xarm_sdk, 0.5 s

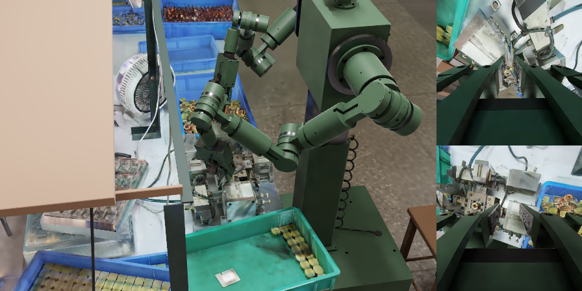R 377 -75 211, 22 23 -95, 25 -95 -18, 37. L 395 204 172, -25 -34 -91, 81 -58 -1, 17. Camera 616 1510 1346, -12 -77 -62, -99 15 0
right.set_servo_cartesian([377.0, -74.7, 210.6, -169.3, -15.5, 11.8])
right.set_gripper_position(365)
left.set_servo_cartesian([394.6, 204.0, 172.4, -179.7, 24.9, 54.5])
left.set_gripper_position(170)

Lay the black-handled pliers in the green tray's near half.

right.set_servo_cartesian([384.5, -212.5, 199.3, -159.4, -9.6, -2.3])
right.set_gripper_position(377)
left.set_servo_cartesian([400.6, 347.3, 166.6, -179.7, 25.1, 57.7])
left.set_gripper_position(22)
